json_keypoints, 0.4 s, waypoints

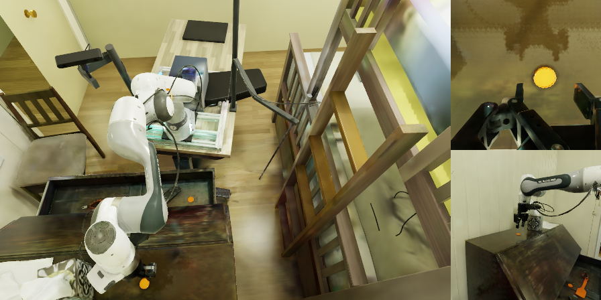R 785 85 448, 14 2 -99, -19 98 0, 59. Camera 860 374 1408, -52 -7 -85, -12 99 0
{"arm": {"points": [768.6, 82.5, 566.6, 792.5, 46.9, 447.9, 777.3, 123.9, 447.7]}}

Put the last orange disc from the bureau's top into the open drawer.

{"arm": {"points": [780.2, 83.6, 515.5, 803.9, 49.7, 396.3, 788.9, 126.5, 397.1]}}
